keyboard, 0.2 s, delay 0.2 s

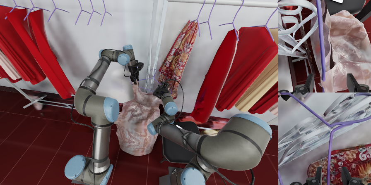R 204 620 650, -6 21 98, 49 -84 21, 35. L -3 662 720, 25 95 -21, -35 -11 -93, 56. Camera 1587, 2 75 66, 100 -3 0

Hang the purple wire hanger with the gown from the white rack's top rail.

R> d31 r10 s35 k6 e6 j7 x1 L> d1 r13 s21 i4 q6 l5 x4
